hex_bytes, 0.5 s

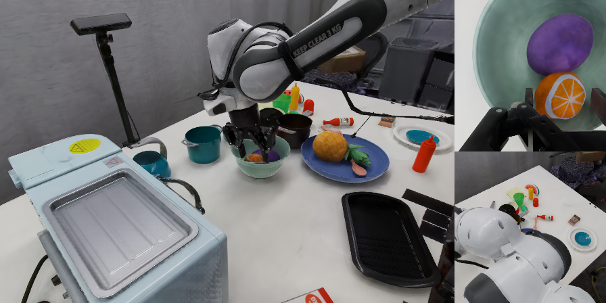R 63 429 652, 22 97 8, 85 -15 -51, 65. Camera 512, -1 54 84, 100 3 0

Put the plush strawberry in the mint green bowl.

87B7F55FA8107A1948485
